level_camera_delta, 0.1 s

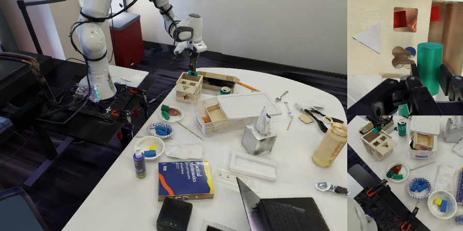R 122 783 1314, 2 100 1, 29 -1 96, 29. Camera 984, 0 65 76, 100 0 0

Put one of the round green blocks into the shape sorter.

R511505513499504503471
